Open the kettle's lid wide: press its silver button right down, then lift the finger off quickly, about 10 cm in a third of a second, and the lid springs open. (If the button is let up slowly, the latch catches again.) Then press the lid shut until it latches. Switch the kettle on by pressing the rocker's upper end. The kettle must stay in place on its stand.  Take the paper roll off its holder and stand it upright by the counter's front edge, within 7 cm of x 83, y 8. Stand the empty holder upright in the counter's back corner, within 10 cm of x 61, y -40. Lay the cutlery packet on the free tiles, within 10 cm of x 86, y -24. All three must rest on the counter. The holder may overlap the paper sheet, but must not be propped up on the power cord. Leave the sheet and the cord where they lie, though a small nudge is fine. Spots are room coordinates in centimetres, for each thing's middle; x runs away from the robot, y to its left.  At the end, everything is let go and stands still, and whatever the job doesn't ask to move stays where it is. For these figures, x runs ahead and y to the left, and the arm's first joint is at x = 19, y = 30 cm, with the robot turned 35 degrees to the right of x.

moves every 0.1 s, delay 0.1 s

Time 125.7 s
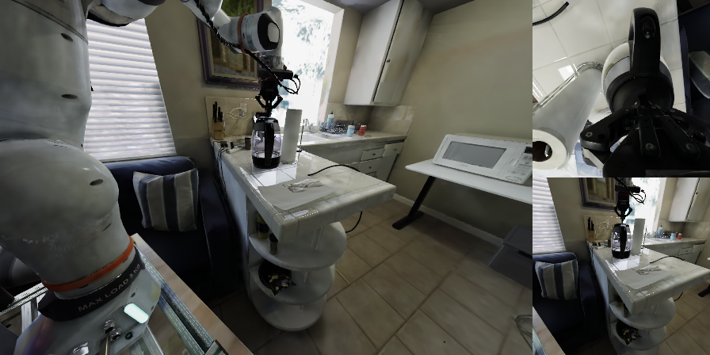C524 R501508443499599511401500488000e439451333

R498506497
R498506497
R499506498
R499506498
R499506499
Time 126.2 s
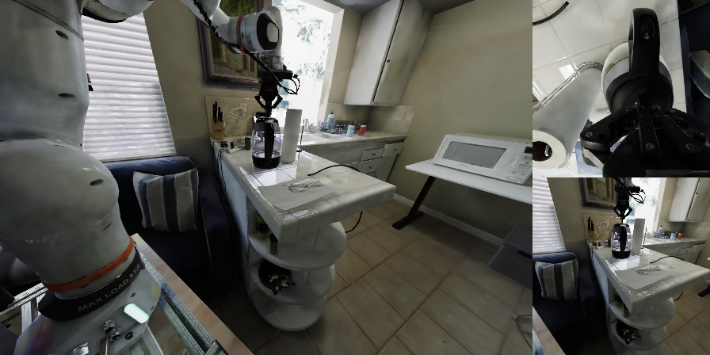C524 R501508442499599512401501488000e438450331

R499505499
R499504499
R500429499505500496500
R500373501510500494500
R500359499512501493500
R500389498509501494500
R501437498505501497500
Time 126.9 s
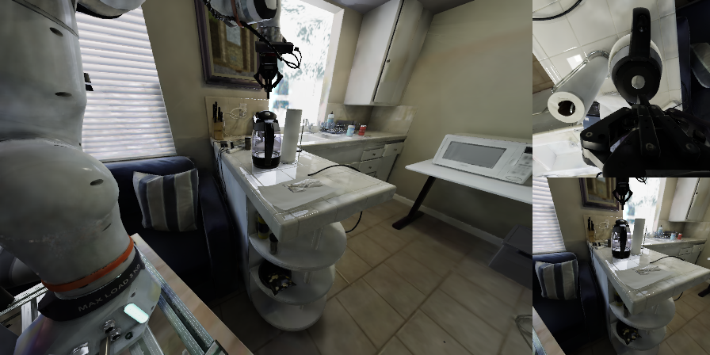C524 R500477442505597522401508488000e438449330

R505477503
R507495506
R507497506
R506493505
R506487503
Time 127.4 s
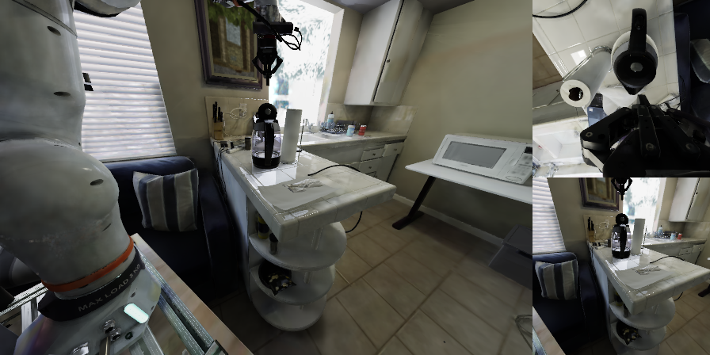C524 R500476442504598521401507488000e438449330

R505482502
R503479501503501498500
R500481501503500498500
R499487501
R499494501
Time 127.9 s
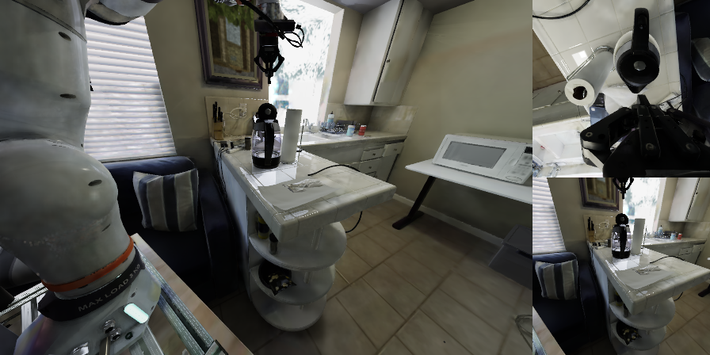C524 R501471442506597523401508489000e439451332

hold
R500503499
R500503499
R500503499
R500502499
R500502499
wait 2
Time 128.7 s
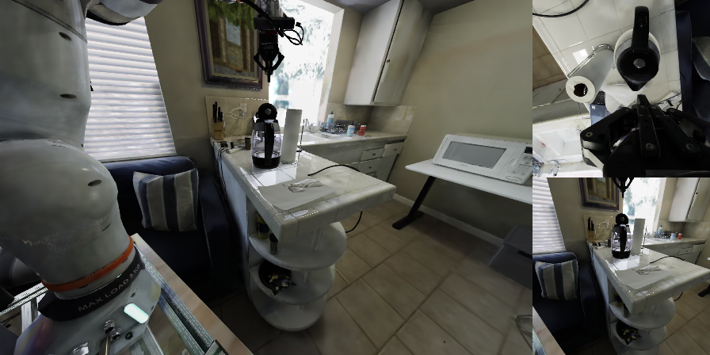C524 R501471443506597523401508489000e439451332

hold
hold
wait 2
R500514497497500502500
R500528494494500504500
R500541491491500505500
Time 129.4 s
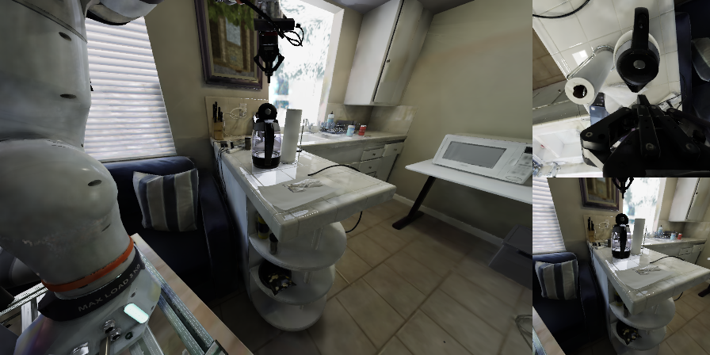C524 R501474442505598521401507489000e440451332

R500536492492500505500
R500539498493500504500
R499540503494500504500
R499539507495500503500
R499536520497500502500
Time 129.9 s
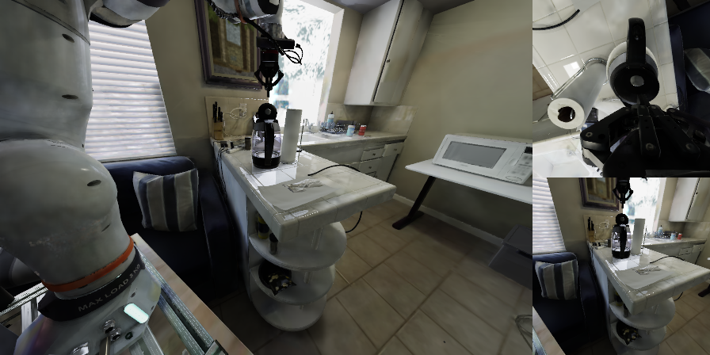C524 R500489440499599511401500489000e440452334

R499533531
R499525532
R500523533
R501519532
R502517530
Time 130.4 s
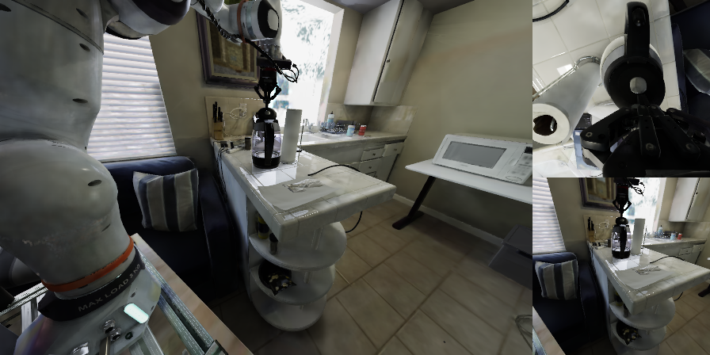C524 R499500448497599510401498488000e442455338

R502512525
R503512520
R503511516
R503511513
R503511511
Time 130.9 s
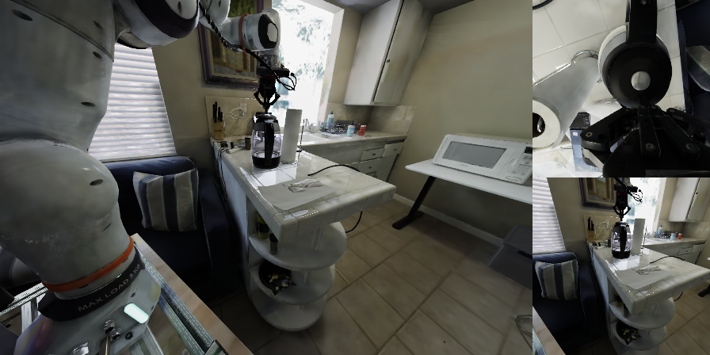C524 R499505453497599510401499488000e443457342

R502512509
R502512508
R501512507
R501511506
R501508506
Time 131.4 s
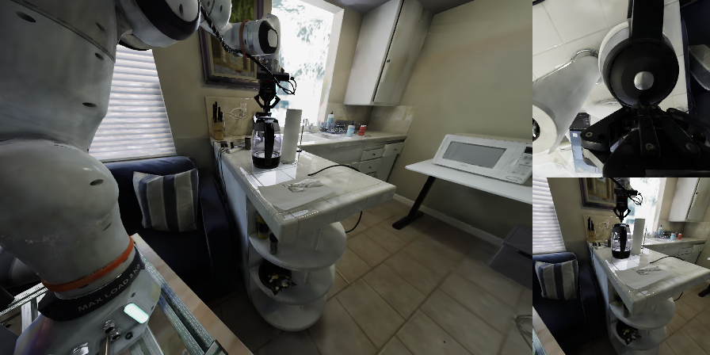C524 R499508454498599510401499488000e443458342

R500508505
R500508505
R500508505
R500508505
R500508505
R500508504
R500508503
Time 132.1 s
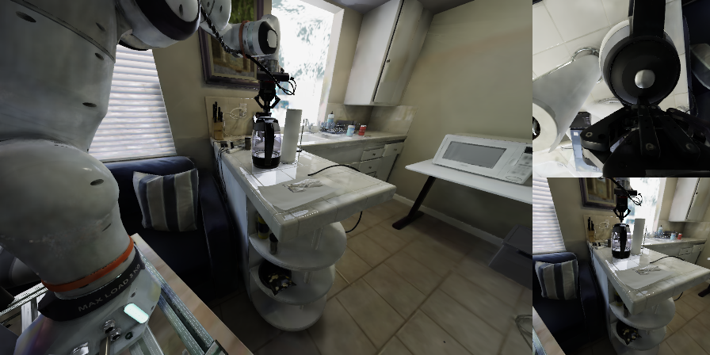C524 R499508454499599511401500489000e443457341

R500508502
R500508502
R500508502
R500508502
R500508502
R500508502
R500508502
R500508502
R501490492500500500500
R502472483501500500500
R504471469507500501500
R504471455513500502500
R502477449516499503500
R499484442518498504500
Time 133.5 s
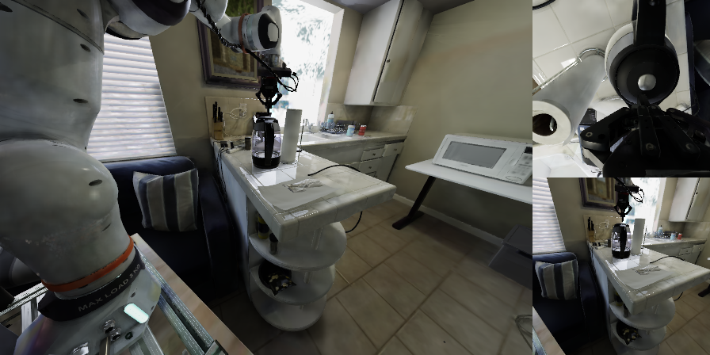C524 R503502449500598519400502490000e440452333

R496490439519498504500
R494493441519498504500
R494496441520498503500
R494497443522498503500
R494497451520498503500
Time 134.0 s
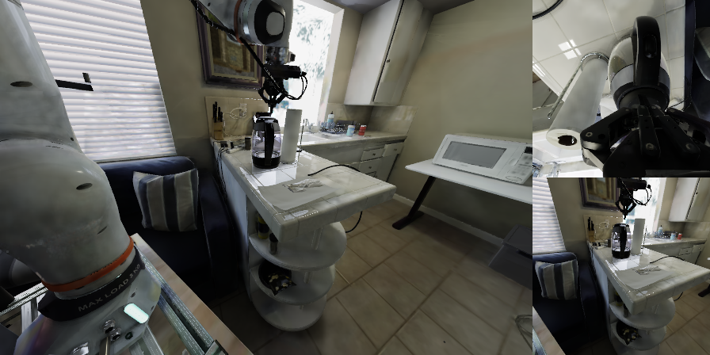C524 R505502430496592540400500490000e431443312

R493504461518498502500
R493508473516498501500
R493511483514498501500
R494510491510498500500
R496506497507498500500
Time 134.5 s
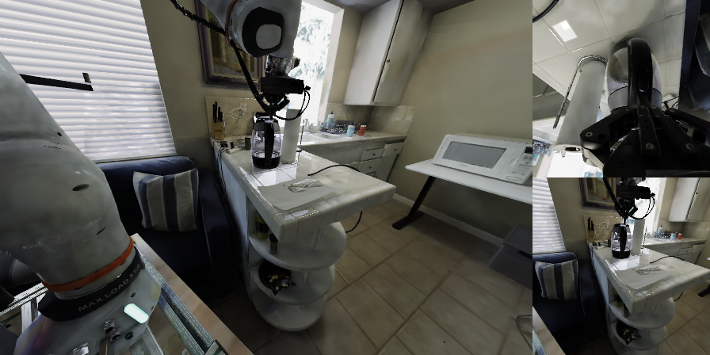C524 R504509420494585553400499490000e425441300

R497500502506498500500
R498493504505498500500
R498492505505498500500
R498494506505498500500
R498497507504498500500
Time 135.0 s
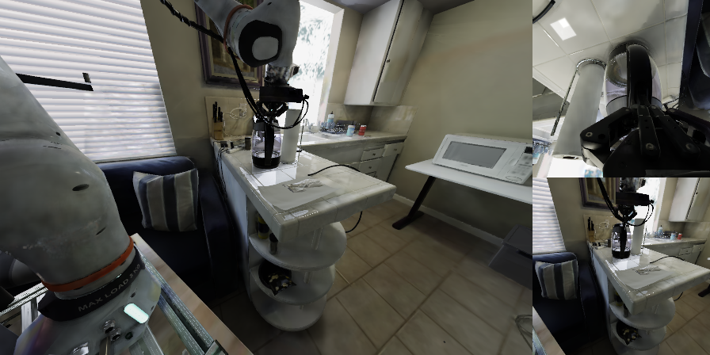C524 R504512419494584554400499490000e424441299

R498500507504498500500
R498499507504498500500
R498499507503498500500
R498499506503498500500
R498499506503498500500
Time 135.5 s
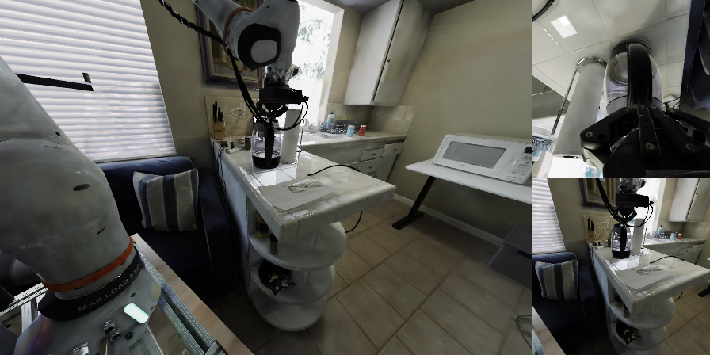C524 R504513420495583555400500490000e424441299

R497499505503498500500
R497499505502498501500
R497499504
R498499504
R498499504
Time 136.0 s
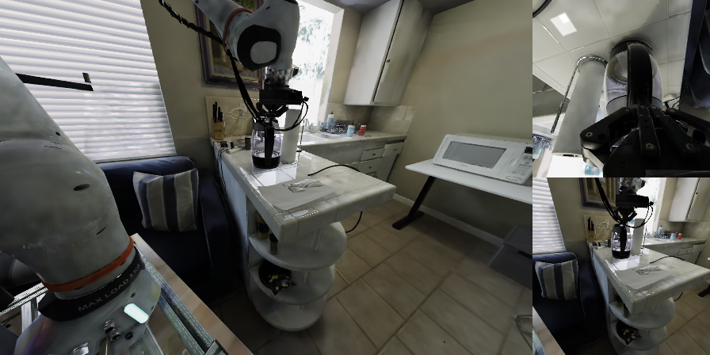C524 R504513420495582557401500490000e424441299

R498499504
R498499504
R498499504
R498499504
R498499504
R498499504
R498499504
R501483498501500501514
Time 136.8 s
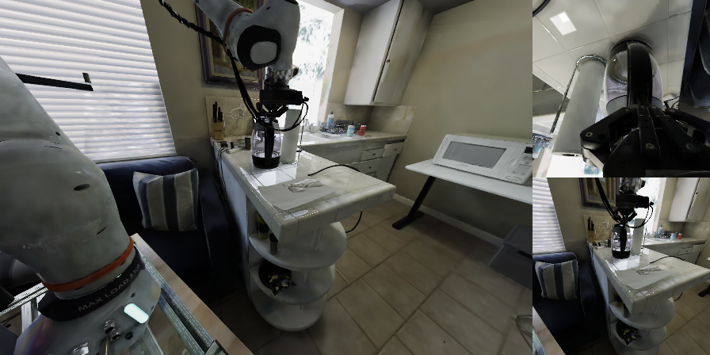C524 R504513420494582557401500490000e424441299

R505466493502501500513
R517463503507507500540
R528462513511513500531
R535468523514517500540
R539476530514518499540
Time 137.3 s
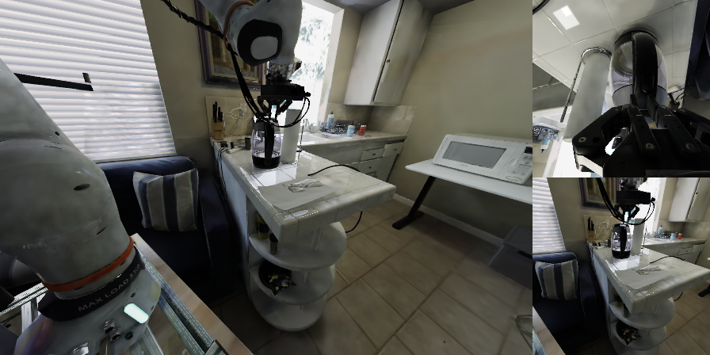C524 R508506423499577564400501497032e424441300

R535482530512515499540
R536484534511515499538
R538483537511515499529
R538481538511514499519
R530482529508510500509
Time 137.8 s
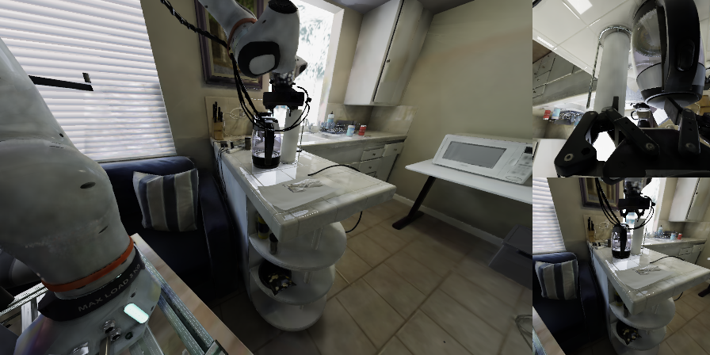C524 R518504434512567573401502515080e428441306

R527482527507509500508
R526481524507508499508
R525480523507508499507
R522481522507507499500
R520482519506506499500
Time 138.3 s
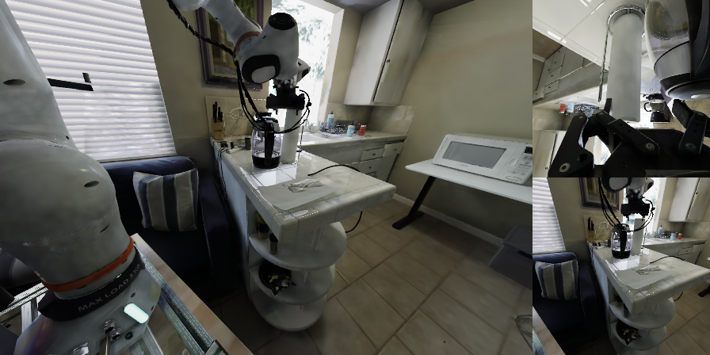C524 R524504441519563575403501523088e431443312

R518482517506505499500
R517482515505505499500
R516481513505504499500
R516481513505504499500
R515482513505504499500
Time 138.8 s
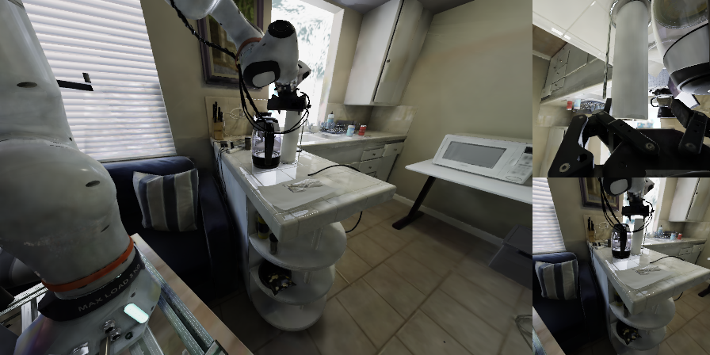C524 R527503445522560577404500528088e433444316

R514482510504503499500
R511483508503502498500
R510483506503502498500
R509483505503502499500
R509483504503501499500
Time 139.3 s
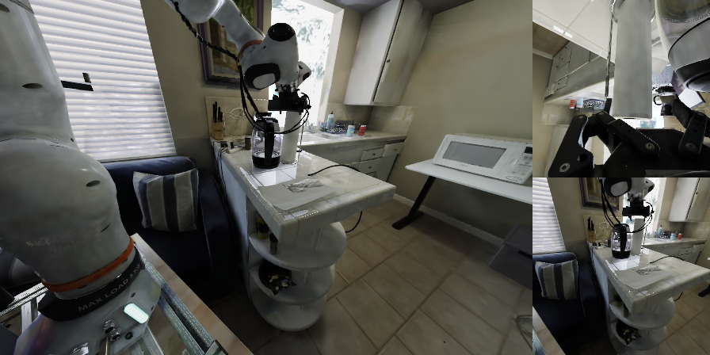C524 R528503447524559577404500530088e434444318

R509483504503501499500
R508485503
R506490502
R505496500
R502500500
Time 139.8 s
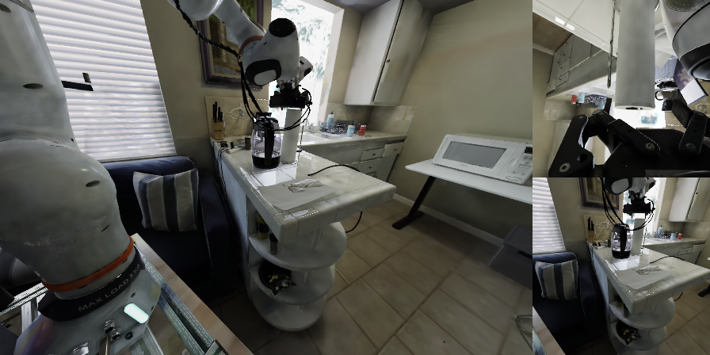C524 R530499448525557578405500530088e434444318

R500502500
R499502500
hold
hold
hold
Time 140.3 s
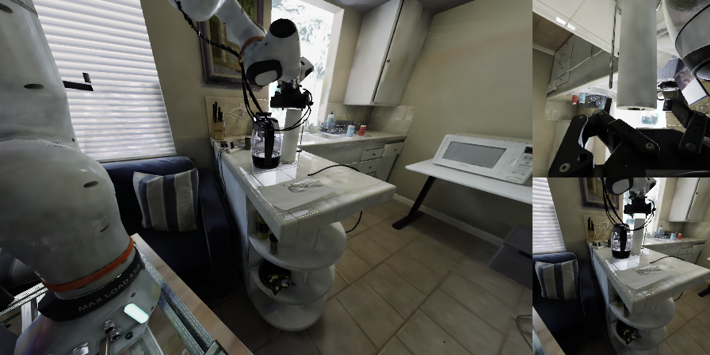C524 R531499448525557578405500531088e435445320

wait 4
R503505512
R506511524
R508514529
R511515533
R513512532
R513507529
R511503522
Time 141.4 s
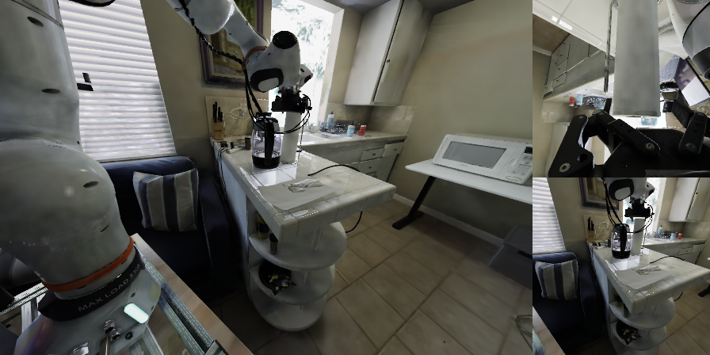C524 R533504457524557578405499530088e438448326

R509502519
R508501516
R506502515
R506502514
R505503514
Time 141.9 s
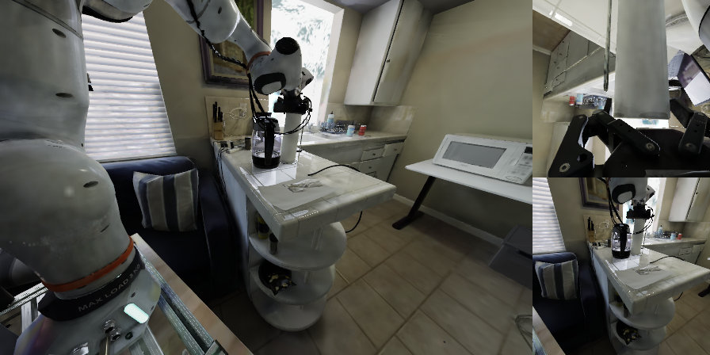C524 R535504462524556579405498530088e441450331

R505503513
R504503513
R503503510
R502503508
R501502505
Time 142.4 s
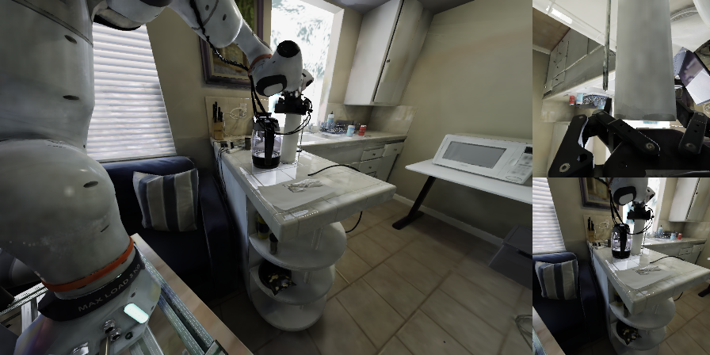C524 R536504465524556579405498531088e442452333

R501502504498500498500
R500502503498500498500
R500502503498500498500
R500502503
R501501502
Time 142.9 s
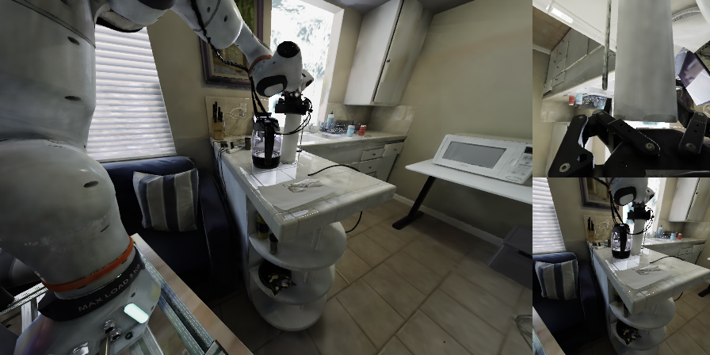C524 R536505466524557579405499530088e442452334

hold
R502500499
R502500499
hold
hold
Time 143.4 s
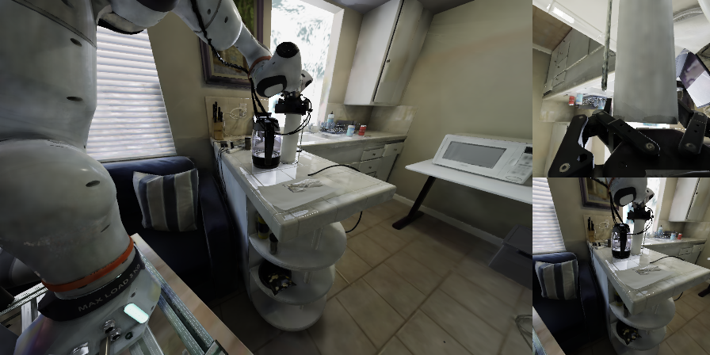C524 R536505467525557578405500530088e442453334

hold
R500500499500500500460
R500500499500500500460
R499500499500500500460
R499502499499500501460
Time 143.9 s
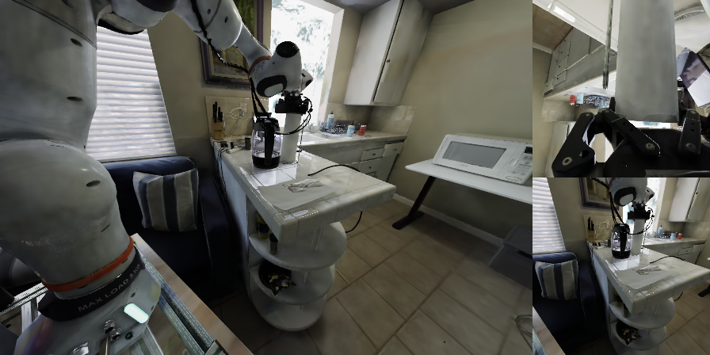C524 R537505467525557578405500531078e442453334

R499502499499500501460
R499502499499500500460
R499502499
R499502499
R499502499
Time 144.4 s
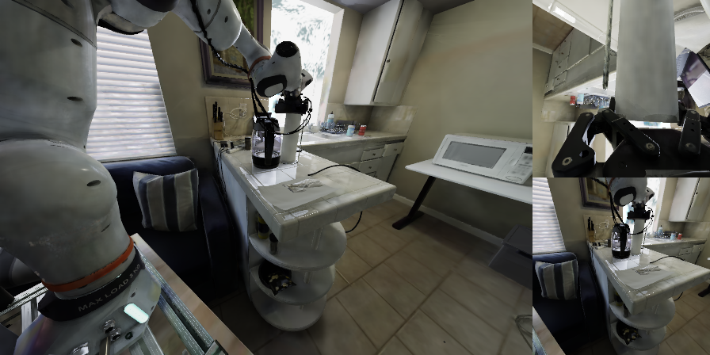C524 R537505467526557578405500531078e442453334

R499502499
R499485499
R499468499
R499451499
R497436499
R497426499502498502490
R496423499502498502490
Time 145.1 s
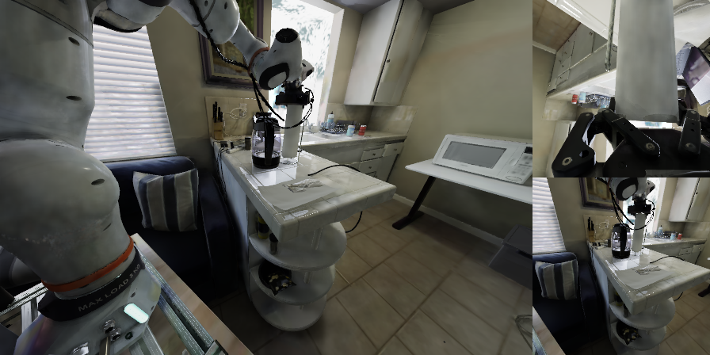C524 R537492467527558577405502532078e441452333

R497422499
R497423500
R497425501
R497425502
R497426501
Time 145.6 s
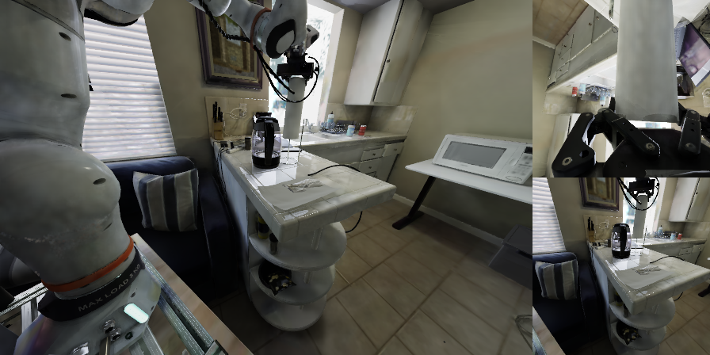C524 R537466466526558577405501531078e441451331

R498426502
R499427501502499499490
R500427500503499498490
R499428498504500498490
R498428496504500497490
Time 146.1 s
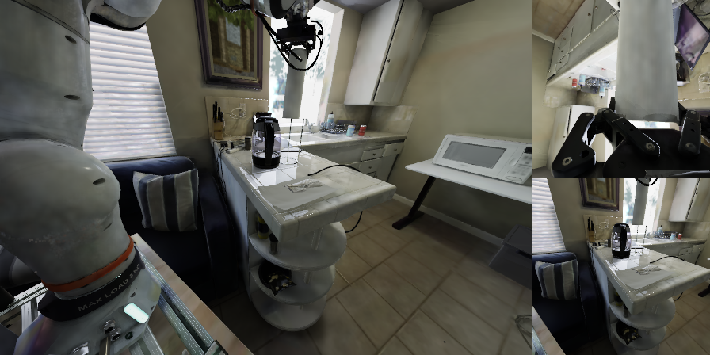C524 R534441464526556579405500531078e443452332

R500448497503499498490
R501467500
R504484502
R504492503
R503494503
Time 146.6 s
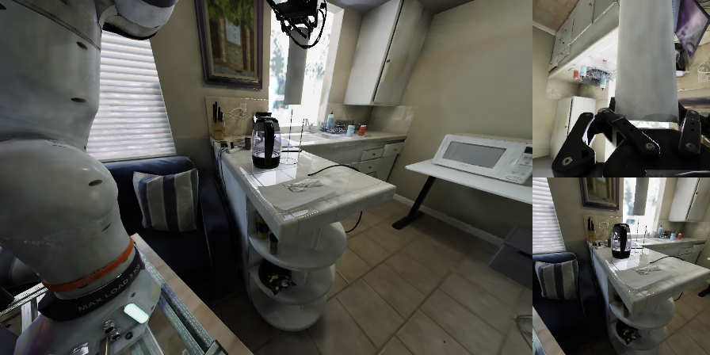C524 R534430463527554580405502531078e445454335

R501492501
R500491500
R498491499
R497494500
R497497501
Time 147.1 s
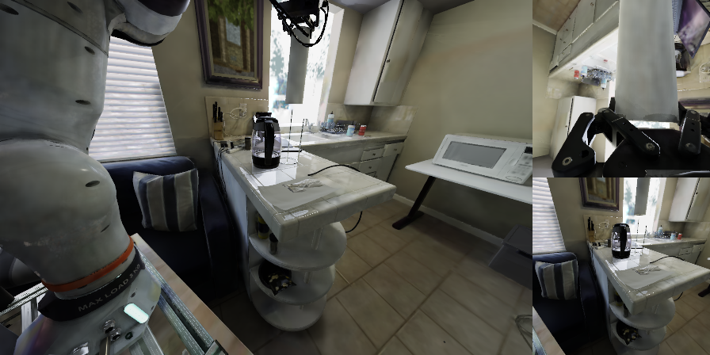C524 R535428463527554580405502531078e447455336

R497500502
R498501501
R499502501
hold
hold
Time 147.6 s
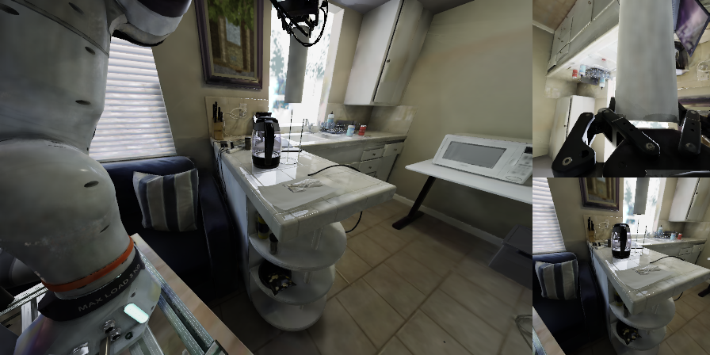C524 R534428464526553580405501530078e446455336

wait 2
R485501500
R470502501
R456502502
R458502499
R454503496
R454505494
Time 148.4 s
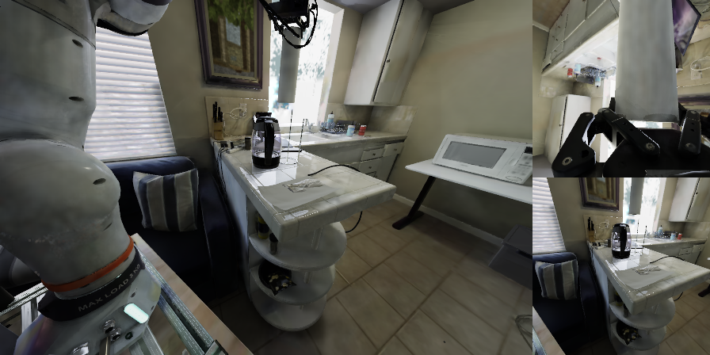C524 R523427467524553581404500528078e441452332

R451507493498503499490
R459508493498502499490
R457508493
R457507493
R453507493
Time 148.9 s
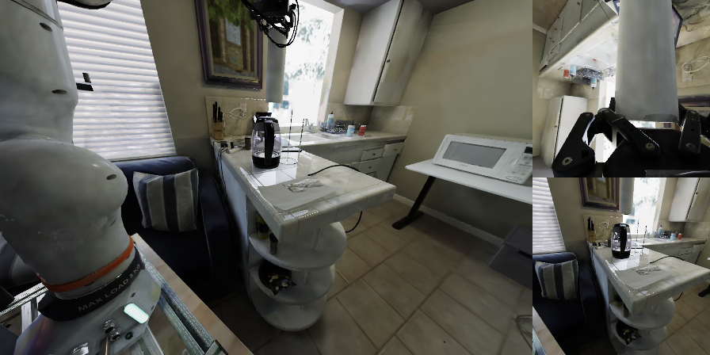C524 R508428468525554580404501529078e434447326

R460506493
R458506494
R457506493
R453506494
R461505494
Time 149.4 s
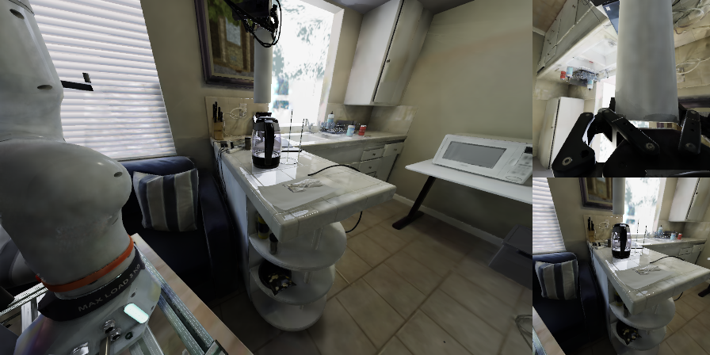C524 R492429469525555580404501529078e429444319

R460509494
R461514494500502498490
R462516495500502498490
R464525495
R467532494
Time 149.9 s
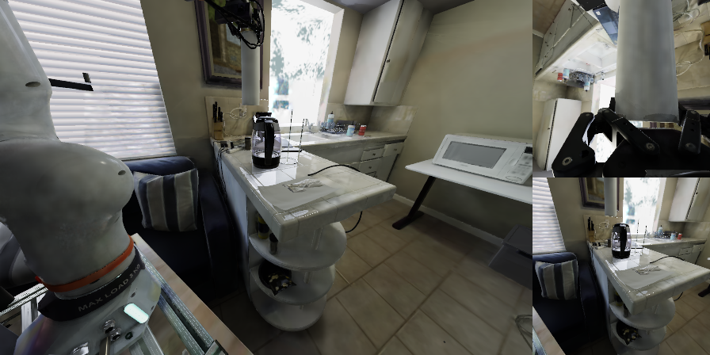C524 R477433470525555580404501530078e425442314

R475532493
R483538492
R489542491
R492547490
R494535490
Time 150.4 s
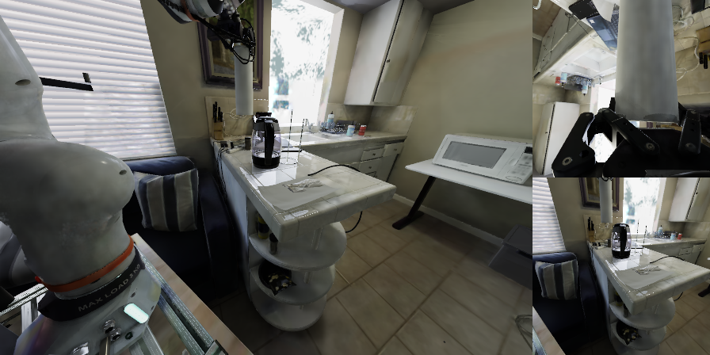C524 R472447471526555579405501530078e424441310

R494536490
R494537490
R495543490
R495537490
R496538490
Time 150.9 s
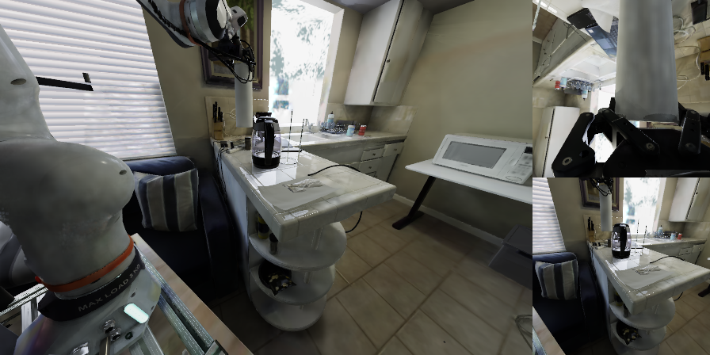C524 R471462470526555579405501530078e423441309

R497539490
R497543490
R497536491
R497537492
R497539494
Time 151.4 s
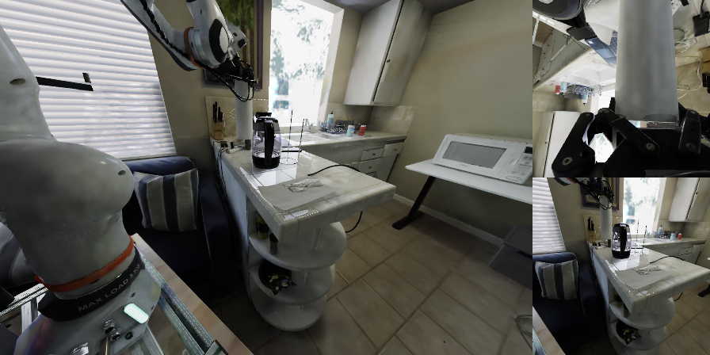C524 R471477469526556579405501531078e423441309

R497544495
R497537497
R497537498
R496534498
R496532498
